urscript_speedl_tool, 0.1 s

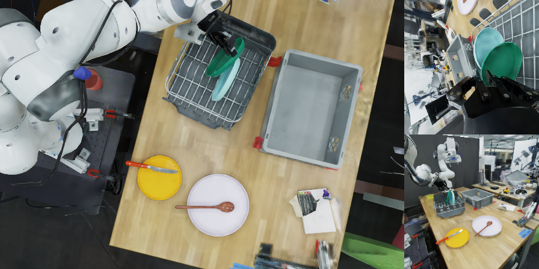R 97 973 339, 55 68 -48, -53 73 44, 26. Camera 1207, 0 100 6, 100 0 0

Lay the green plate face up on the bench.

speedl(in_tool([0.001, -0.001, 0.026, 0.00, 0.00, 0.00]), a=5)
rq_move(179)
